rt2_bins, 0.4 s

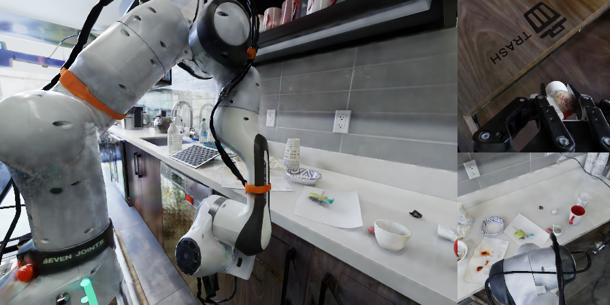R 444 -39 -180, 81 25 -53, 16 78 61, 33. Camera 17 -424 289, 63 75 -21, 77 -64 3

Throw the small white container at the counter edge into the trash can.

0 162 138 121 134 108 128 159
